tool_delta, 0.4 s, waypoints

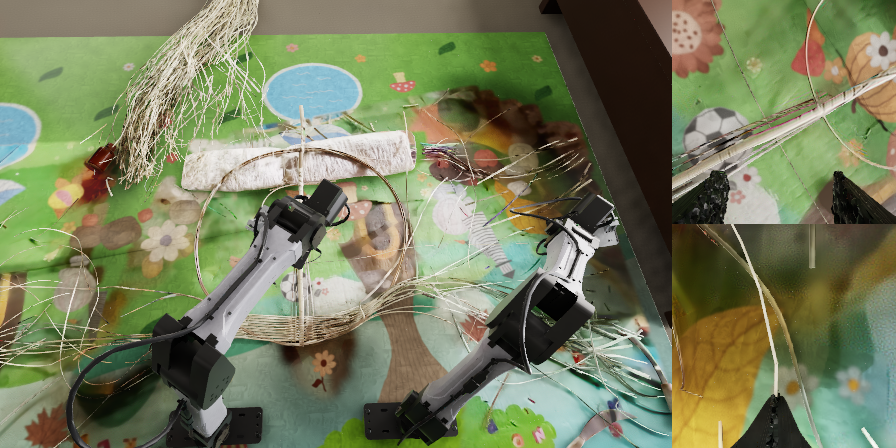R 593 846 359, 55 78 30, 14 27 -95, 0. L -83 749 304, -22 93 29, 43 -17 89, 51. Camera 917, 1 90 43, 100 -1 0

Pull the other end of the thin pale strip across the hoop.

R544496528506512503499 L482506511509503483496
